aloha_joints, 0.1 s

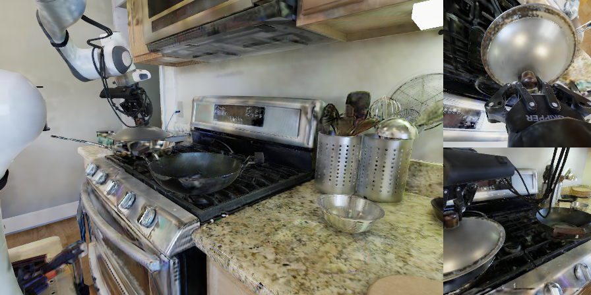R joints 70 21 -22 -103 -1 144 20, 486 543 184, 32 18 -93, -51 86 -1, 42. Camera 93 -455 297, 62 75 -21, 77 -64 0
[1.220, 0.372, -0.386, -1.800, -0.011, 2.511, 0.353, 0.48]

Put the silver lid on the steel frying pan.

[1.200, 0.471, -0.366, -1.736, 0.029, 2.554, 0.351, 0.02]
